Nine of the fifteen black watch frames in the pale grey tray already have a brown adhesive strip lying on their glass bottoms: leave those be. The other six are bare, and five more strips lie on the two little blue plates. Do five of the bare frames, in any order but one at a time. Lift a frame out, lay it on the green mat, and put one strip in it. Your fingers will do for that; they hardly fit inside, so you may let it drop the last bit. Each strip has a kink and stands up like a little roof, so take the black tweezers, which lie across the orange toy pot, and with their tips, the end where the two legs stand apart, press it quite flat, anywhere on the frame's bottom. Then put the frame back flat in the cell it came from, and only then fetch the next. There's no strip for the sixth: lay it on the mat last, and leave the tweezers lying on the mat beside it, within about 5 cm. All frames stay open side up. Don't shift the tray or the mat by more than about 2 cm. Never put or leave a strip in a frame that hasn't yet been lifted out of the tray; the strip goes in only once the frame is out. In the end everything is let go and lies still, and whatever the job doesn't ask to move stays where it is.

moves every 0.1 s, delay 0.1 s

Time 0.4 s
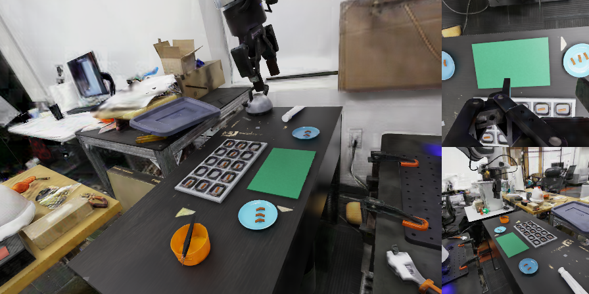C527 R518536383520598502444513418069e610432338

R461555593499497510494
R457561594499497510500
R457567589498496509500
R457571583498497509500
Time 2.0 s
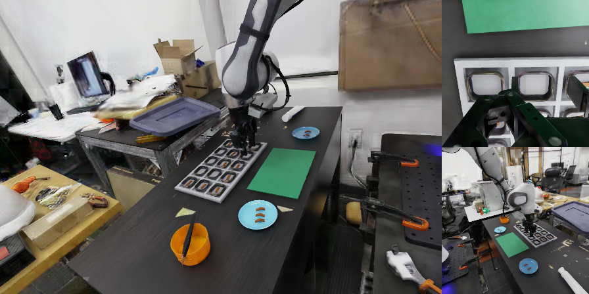C527 R501602427501600500445501416058e569458375

R494500507
R495499507
R495500506
R496500505
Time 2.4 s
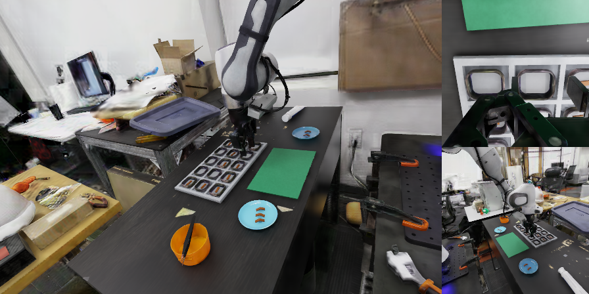C527 R500602427501600500445500416058e569458375

R498501503
R499501502
hold
hold
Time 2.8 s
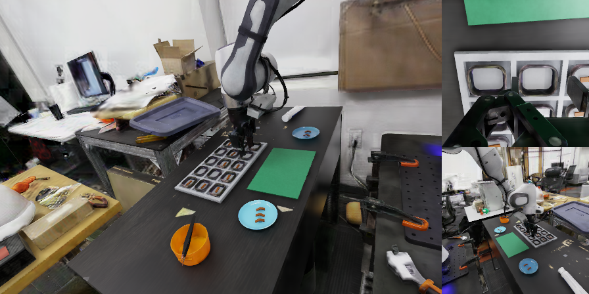C527 R499602428500600500446500416058e568459376

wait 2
R499500501
R498500502
R497501503
R497503503
R498506503
